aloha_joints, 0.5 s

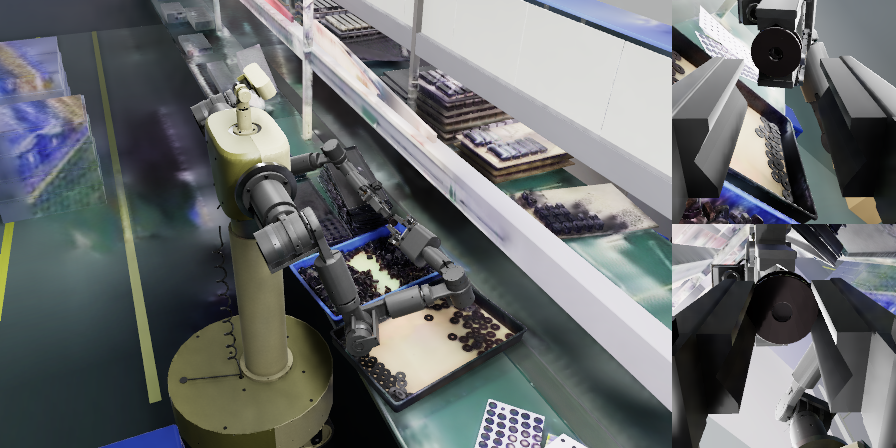R joints -74 74 110 -91 98 111 63, 396 -173 229, 0 99 -16, -68 -11 -73, 23. L joints -107 -94 128 -97 -79 53 16, 392 -93 228, 0 -100 0, -71 0 71, 30. Camera -334 -1516 1267, 31 77 -56, 93 -37 0
[-1.865, -1.648, 2.236, -1.697, -1.378, 0.931, 0.273, 0.38, -1.283, 1.295, 1.913, -1.587, 1.707, 1.944, 1.093, 0.29]

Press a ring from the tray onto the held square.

[-1.865, -1.648, 2.236, -1.697, -1.378, 0.931, 0.273, 0.41, -1.344, 1.400, 1.892, -1.511, 1.732, 1.901, 1.009, 0.23]
